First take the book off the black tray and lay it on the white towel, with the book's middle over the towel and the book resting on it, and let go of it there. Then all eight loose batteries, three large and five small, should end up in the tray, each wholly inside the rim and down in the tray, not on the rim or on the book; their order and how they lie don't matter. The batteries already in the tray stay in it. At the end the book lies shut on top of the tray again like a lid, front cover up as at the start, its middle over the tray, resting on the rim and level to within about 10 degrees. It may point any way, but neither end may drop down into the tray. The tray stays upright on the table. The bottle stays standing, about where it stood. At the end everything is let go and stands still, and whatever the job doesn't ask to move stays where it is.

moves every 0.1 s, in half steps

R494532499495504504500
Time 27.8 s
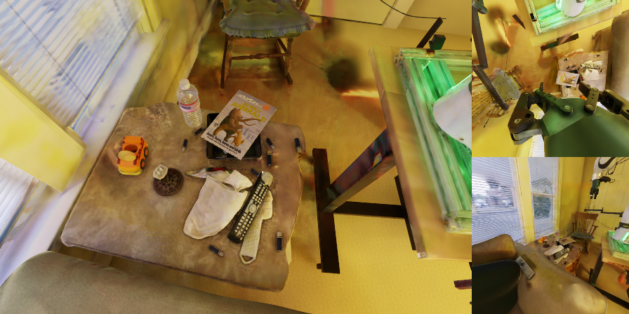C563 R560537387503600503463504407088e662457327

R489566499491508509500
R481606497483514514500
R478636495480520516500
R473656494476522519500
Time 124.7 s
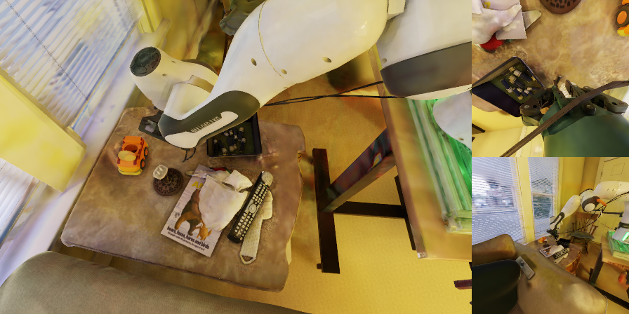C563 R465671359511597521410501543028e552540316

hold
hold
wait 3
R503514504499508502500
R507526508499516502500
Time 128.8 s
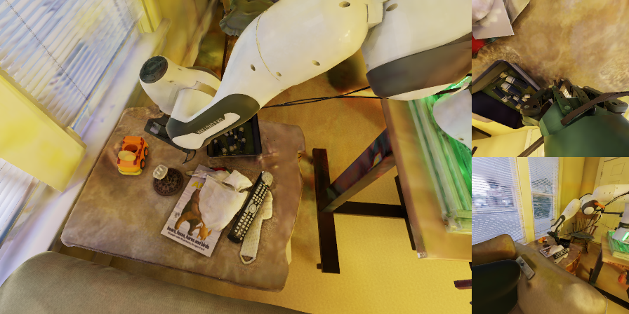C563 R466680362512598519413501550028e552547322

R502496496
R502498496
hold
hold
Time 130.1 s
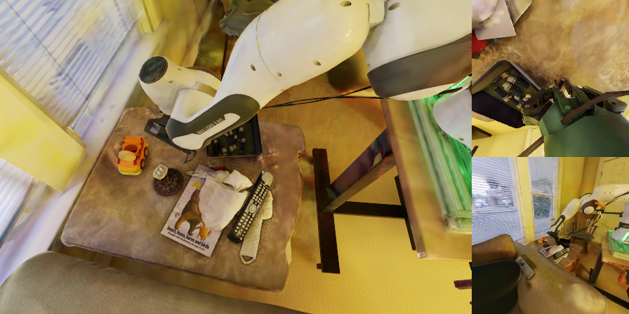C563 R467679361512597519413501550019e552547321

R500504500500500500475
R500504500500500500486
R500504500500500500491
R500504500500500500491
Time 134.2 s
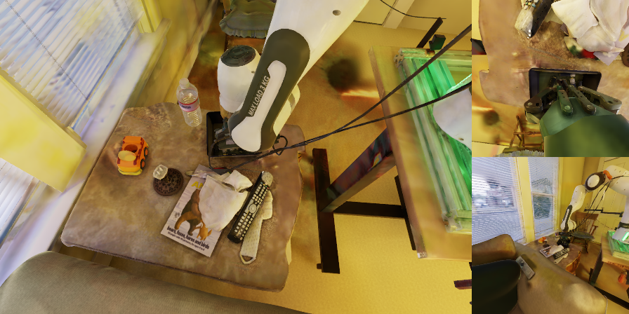C563 R500672344500600499401500486009e554510327

hold
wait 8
R498466499501498498515
R496428498501498498515
R481406460502486501515
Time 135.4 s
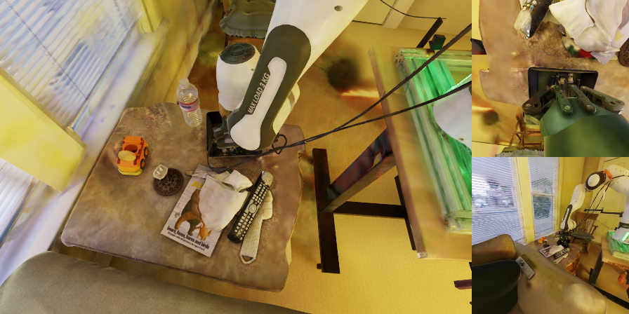C563 R499669344499600500401499485021e554508326

R470396422503472504506
R459420379503458506488
R455450354505450507488
R452478348507444508491
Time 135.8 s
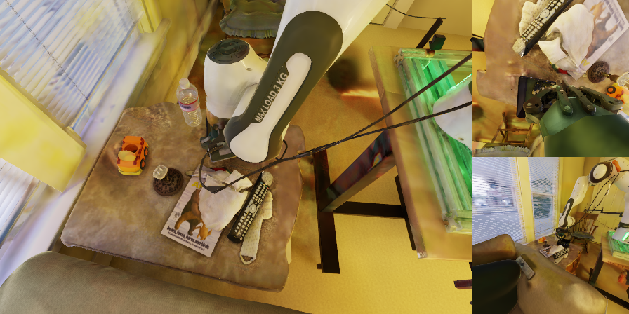C563 R491658326494600499406494467012e558501319

R443496350507442508500
R430504354508442511500
R419510357507442513500
R415518355507444513500
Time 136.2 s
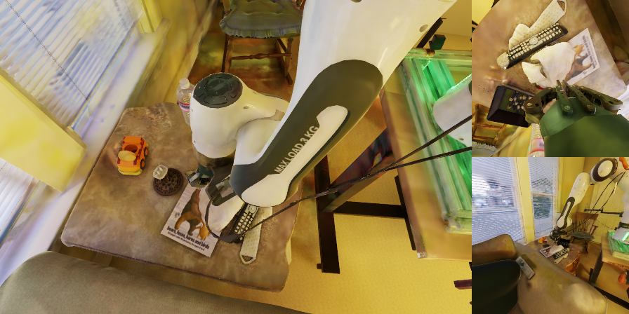C563 R483655303489599498419490442012e560502308

R415522352507442513500
R414524350508442511500
R413526347508442511500
R411532346507442513500
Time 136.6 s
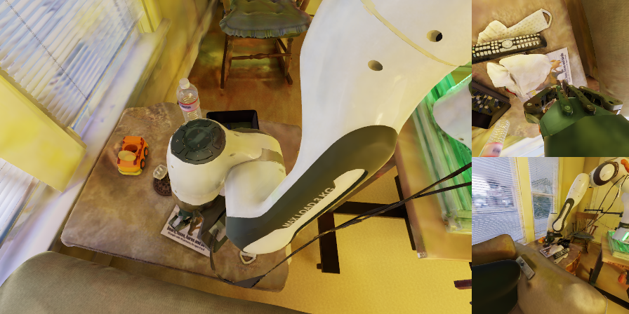C563 R473654280483598496439487422012e561509301

R410540348507442513500
R429582388506456510500
R447622427505470507500
R466632467504482505500
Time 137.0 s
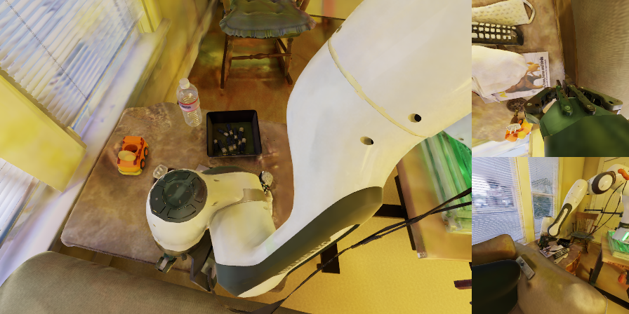C563 R465661264480598494457485411012e560522296

R476628489504488502500
R481602497503492504500
R480578498501494503500
R481550497
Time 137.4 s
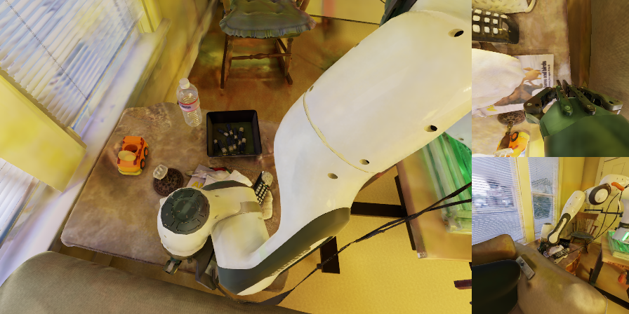C563 R465675264480598494459486410012e559536296

R482530495
R486520492
R490514492
R496512495
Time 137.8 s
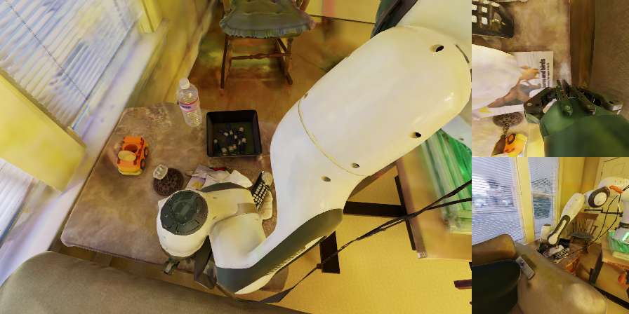C563 R463677264479598494461486409012e559540297

R499510497
R501506498
hold
hold
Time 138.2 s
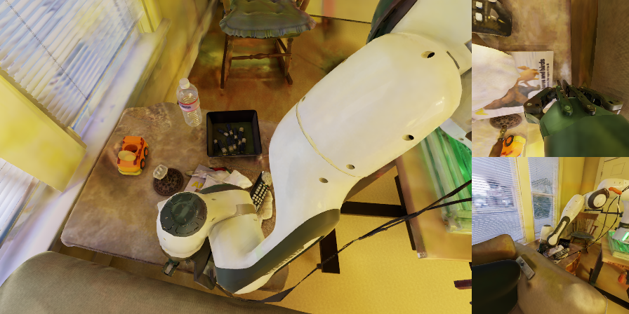C563 R462679263479598493462486409012e559542297

hold
hold
hold
hold
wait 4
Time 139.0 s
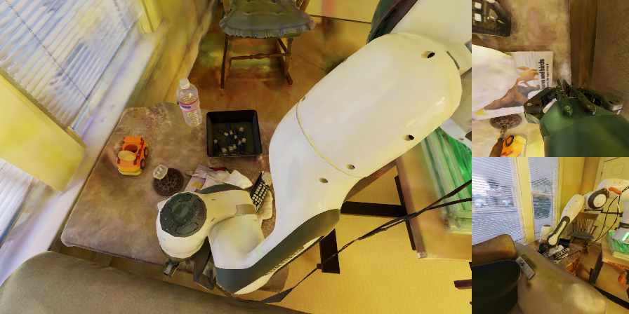C563 R462679263479598493461486409012e559542297

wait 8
R506498510
R508498518
R512496525
R510496531
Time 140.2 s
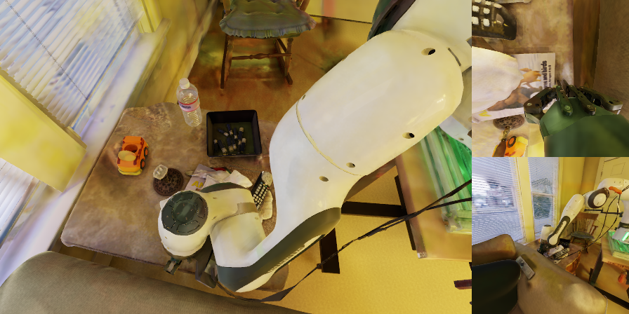C563 R464679265480598494460487409012e558540297

R508494532
R509496533
R507496529
R507496524
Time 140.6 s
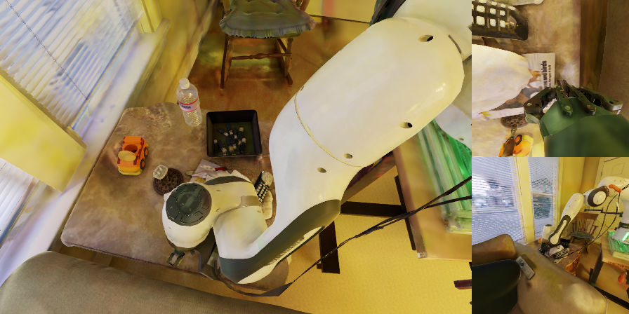C563 R466679269481598495459487410012e558538298

R505496516
R501496510498496504500
R497496505498496504500
R495496504497496505500
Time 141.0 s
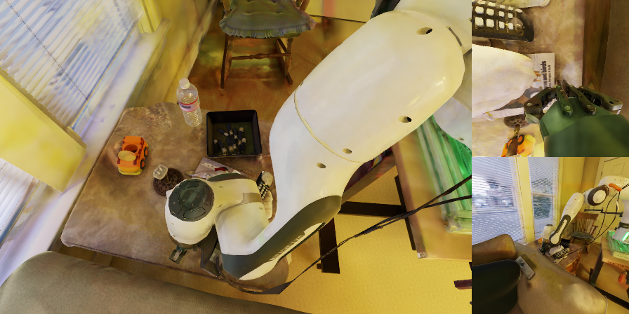C563 R467679270481598495459488410012e557537299

R494496503497496505500
R494496503497496505500
R495496502
R495498502
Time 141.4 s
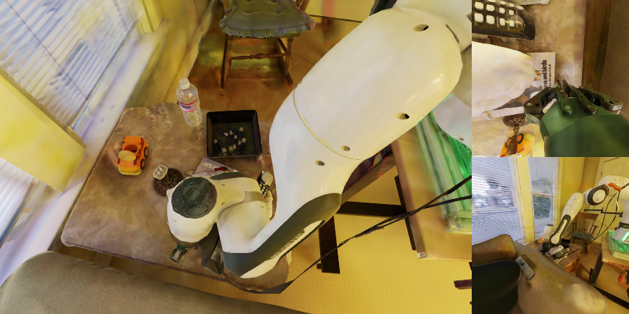C563 R466679271479598494461486409012e557536299

hold
hold
hold
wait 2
R500462496502514488500
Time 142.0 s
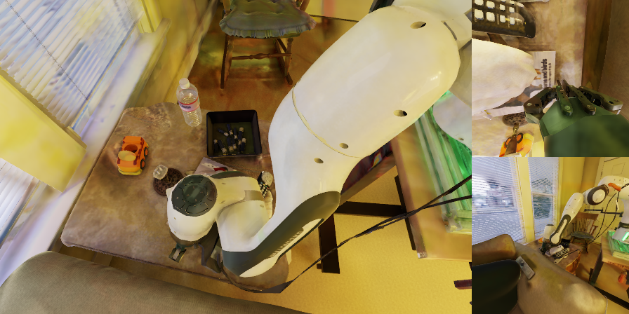C563 R466678271479598494461486409012e557535300

R499422493504528477500
R505386496501546462500
R505360498498558453500
R515376510489564453534
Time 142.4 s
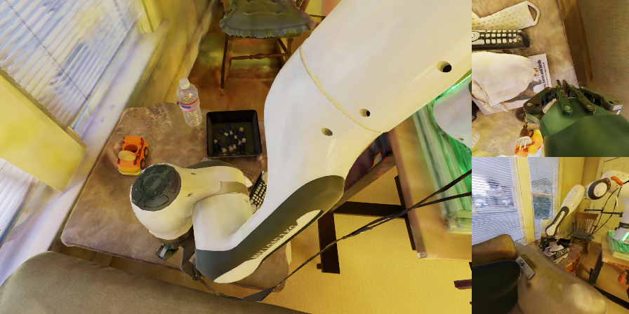C563 R466664270495600494442492419013e557526301

R525404521479568454534
R535444535471570457531
R545472543466570458521
R551486544460570460512
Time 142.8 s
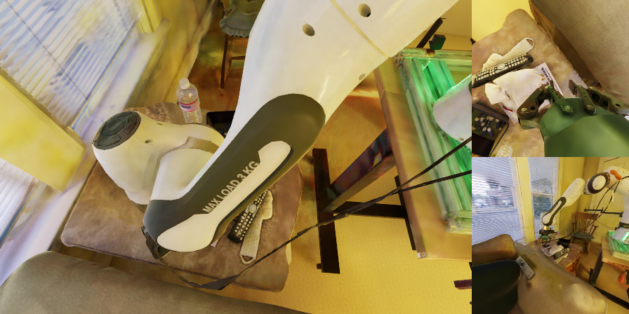C563 R470654275510597479419496442045e555518309

R553486541458570461500
R556482540456570464500
R556476543456568464500
R567474553453568469500
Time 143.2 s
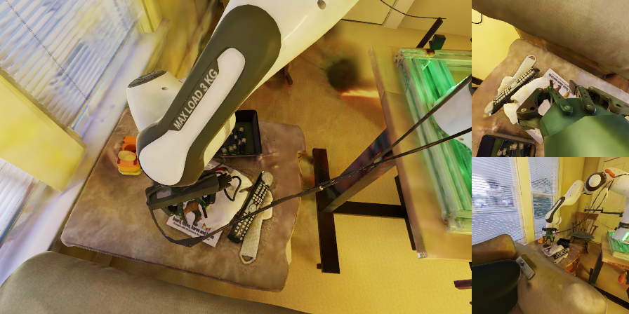C563 R476653283513587453404501474046e553514323

R574472564452568476500
R592474590456558496500
R604478614464550515500
R617480628475538532500
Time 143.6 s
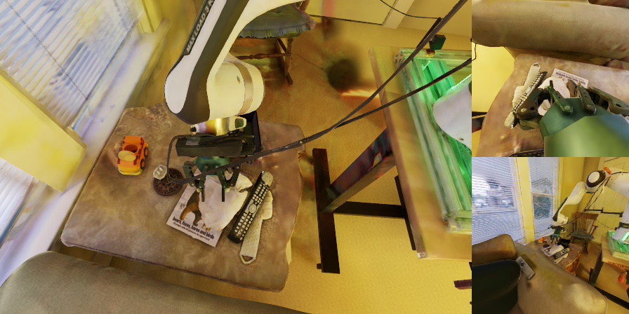C563 R488652295498574433400498502046e556507343

R621482633486530542500
R590482598493520533500
R573486584510506540500
R551492569524496543500
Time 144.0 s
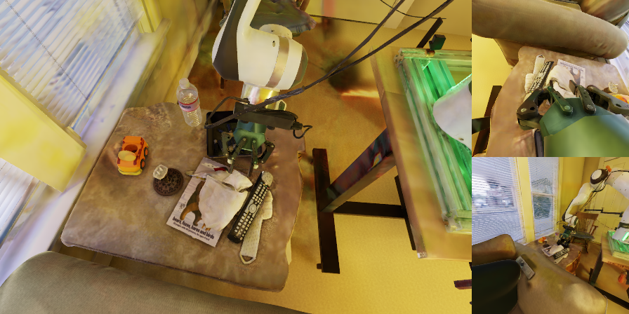C563 R503651312477569432403478510046e563501362

R533494548525494537500
R528498545533488539500e522484530
R517500544535488540500e518488521
R507500541533490536500
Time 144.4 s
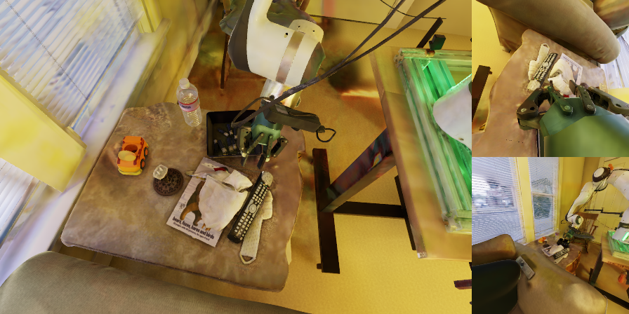C563 R510651316468573440408460499046e566498366

R508504543538488539500
R504506543540486540500
R496506541536488534500
R492508544541486537500
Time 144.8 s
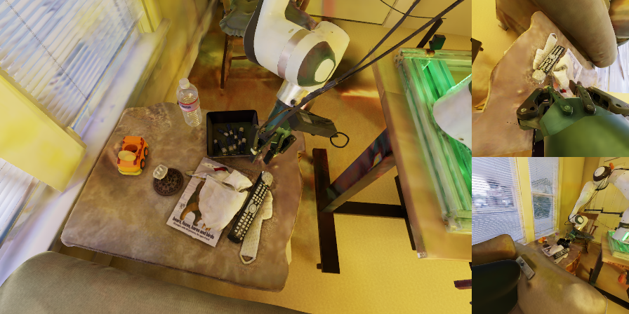C563 R516653321459578452419445481046e567496365

R487506541544484540500
R481502535542486539500
R478500531535488535500
R471494527522494526500
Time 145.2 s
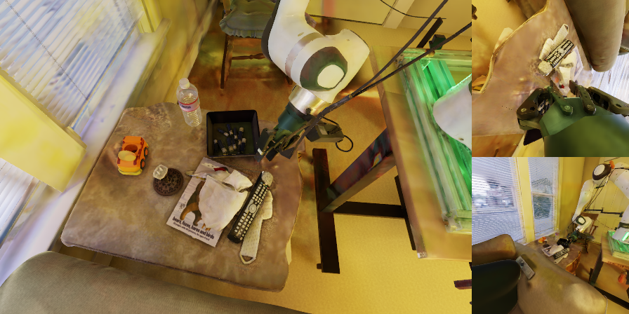C563 R518654323451579463430439462046e565494358

R466492525513500518500
R464492524507504513500
R462494523503506511500
R464496519501506510500
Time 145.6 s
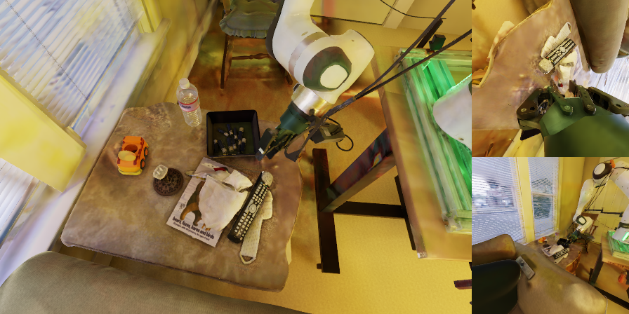C563 R518654324449578465433438459046e565492356

R464496516502506508500
R470498513502506505500
R477500508
R484502505
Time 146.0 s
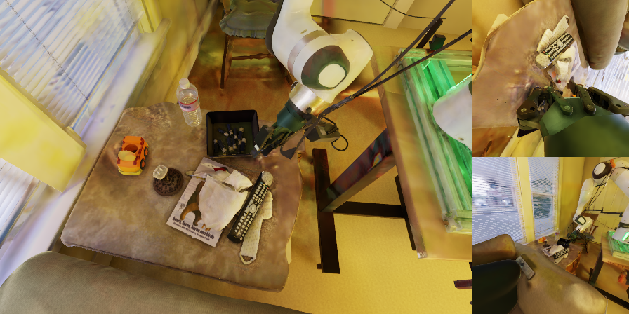C563 R515653326446577466434436459046e565492355

R490504501
R497504501
R500506500
R503506499
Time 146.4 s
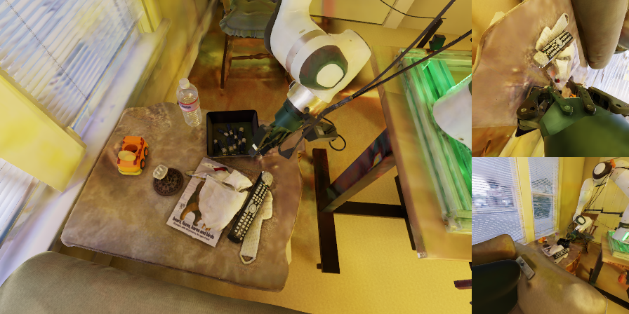C563 R514653327445577467435436459046e565492354

R503506499
R503506499
R503506499
R503506499
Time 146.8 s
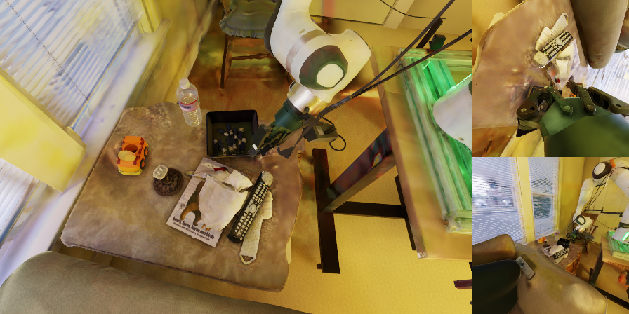C563 R514653327445577467434436460046e565492354

R503506499
R503504499
R500504500
hold
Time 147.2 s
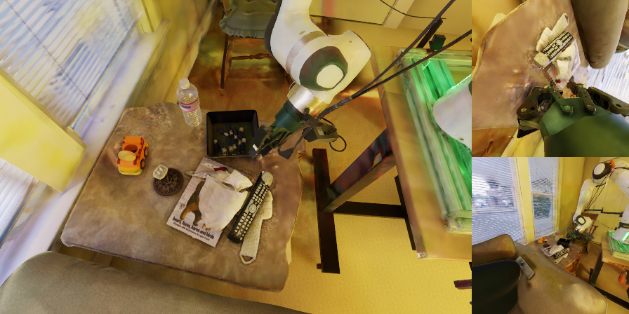C563 R514653326446577467434436460046e565492355

hold
hold
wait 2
R488532489493500512492
R471566477486502525492
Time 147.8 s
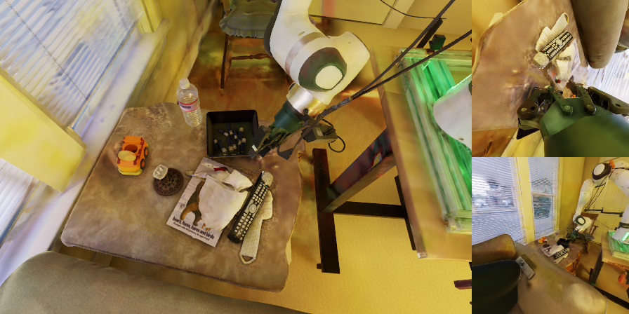C563 R513654326444575466435434462041e564495355

R464594471484504530494
R467616473484502530500
R476608482490502522500
R478590490494500515500
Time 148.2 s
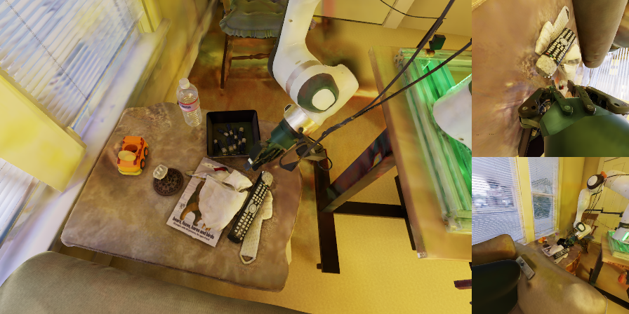C563 R510668322436566462442425468038e558509358

R481564497499500511500
R481542501500498509500e488550498
R485520503501498507500e493526496
R489508503501498507500
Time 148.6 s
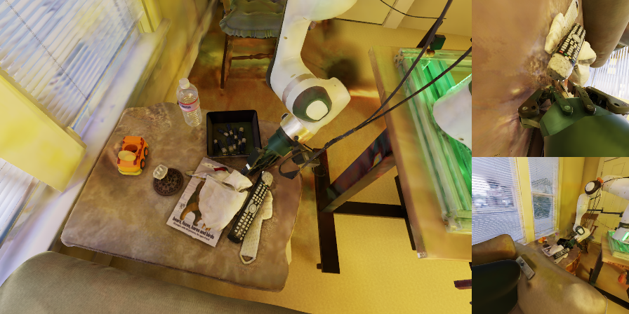C563 R508676322434565461443424469038e556518359

R492500498501498507500
R494496494501498507500
R496494495502498505500
R496496495502498505500
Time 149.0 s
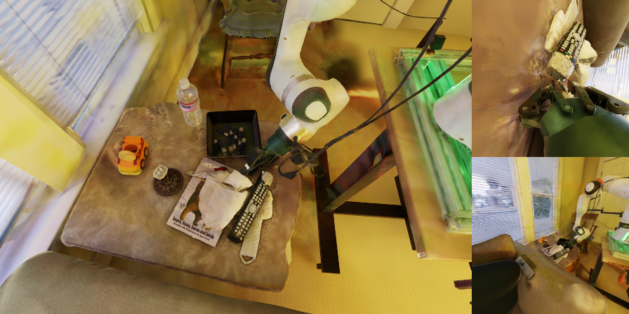C563 R507676322434564461443423469038e556519359

R497496496
R499496497
hold
hold
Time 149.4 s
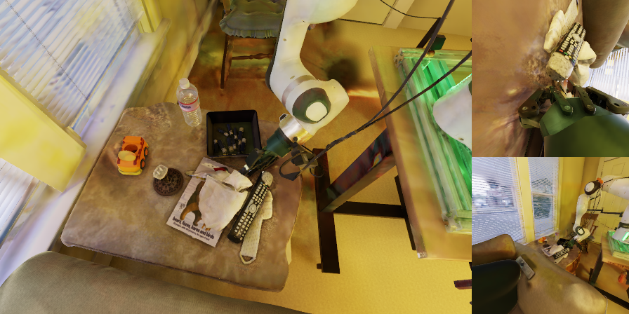C563 R507676321433563461445423468038e556519358

R504498502
R504498502
R504498500
hold
hold
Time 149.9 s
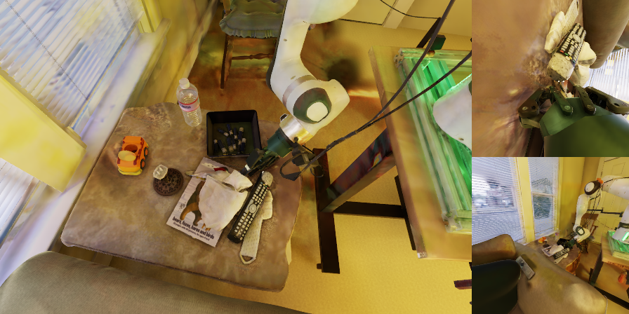C563 R507676321433563461445423468038e556519358

hold
hold
hold
hold
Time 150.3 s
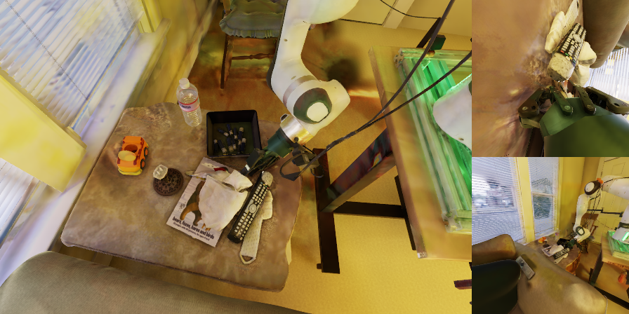C563 R507676321433563461445423468038e556519358

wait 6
R490498497
R484498491
R477498487
R470498484
R467500482
R467504482
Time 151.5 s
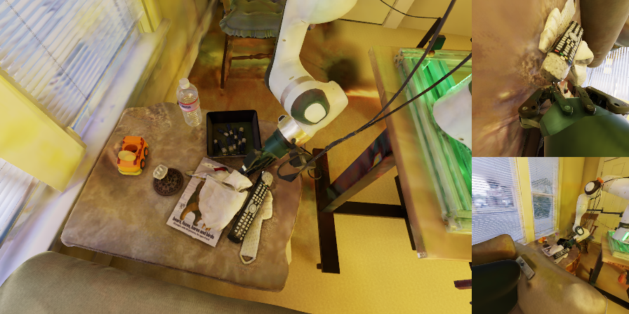C563 R504674320432562462446422469038e556519357

R475506486
R483510489
R490512492
R493512496
